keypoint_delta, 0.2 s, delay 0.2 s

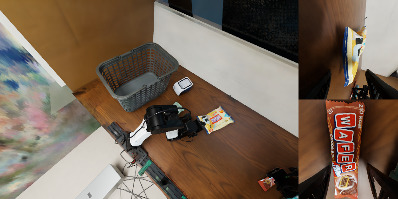R 656 805 -10, 14 99 7, 42 0 -91, 64. L 324 773 280, 85 39 36, 36 -92 16, 59. Camera 819, 0 85 52, 100 0 0

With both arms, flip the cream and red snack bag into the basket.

R499501501496500505501500497 L547505519498505498501496500
